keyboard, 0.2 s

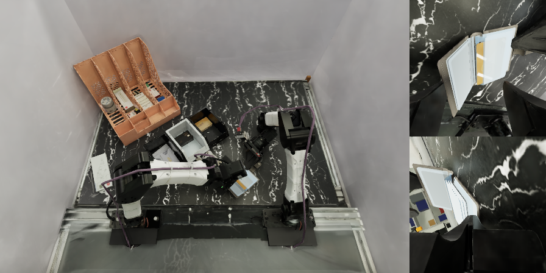R 172 949 409, -70 51 -50, 40 86 31, 0. L 93 894 324, 20 88 44, 69 -45 57, 71. Camera 962, -2 86 51, 100 2 0

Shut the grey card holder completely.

L> d2 r7 w4 i4 l5 x1
